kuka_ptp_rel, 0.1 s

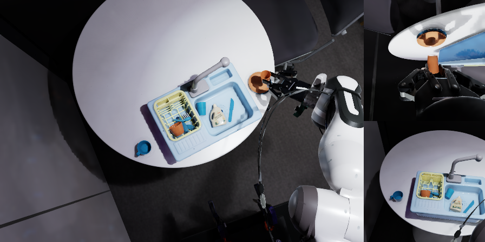R joints -25 50 -14 -90 95 112 -130, 705 -288 105, 75 52 -41, -55 83 5, 39. Camera 485 161 1145, 16 -6 -99, -33 -94 0

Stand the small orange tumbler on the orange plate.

PTP_REL {A1 -1.91, A2 2.54, A3 1.42, A4 1.42, A5 1.87, A6 -2.80, A7 -1.51}
GRIP(1.3)
